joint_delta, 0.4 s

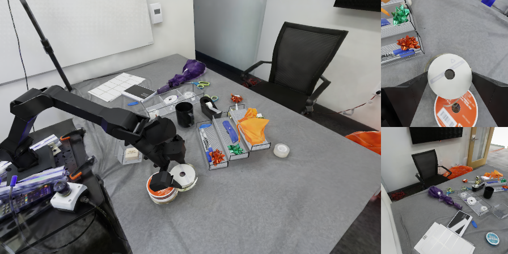R joints -44 137 110 -29 0 0, 430 -411 88, 41 -39 -82, -69 -73 0, 78. Camera 271 -740 606, 40 63 -66, 82 -58 -5

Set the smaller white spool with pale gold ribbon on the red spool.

R483363260607500501488
